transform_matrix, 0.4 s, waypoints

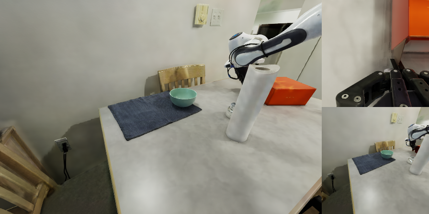R 726 -290 43, -14 -45 -88, -88 46 -10, 3. Camera 257 599 373, 77 -39 -51, -47 -88 -2
matrix: -0.448 -0.882 -0.142 0.726 -0.763 0.461 -0.454 -0.290 0.466 -0.095 -0.880 0.043; gripper: 0.003

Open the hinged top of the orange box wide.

matrix: -0.611 -0.774 0.169 0.717 -0.678 0.401 -0.615 -0.285 0.408 -0.490 -0.770 0.163; gripper: 0.000
